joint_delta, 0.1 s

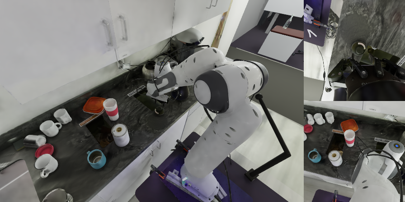R joints -1 -4 -20 -143 -4 141 50, 439 -166 93, 1 -2 -100, 94 35 1, 60. Camera -20 357 862, 49 -47 -73, -69 -72 0

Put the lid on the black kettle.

R501507498502515494490499
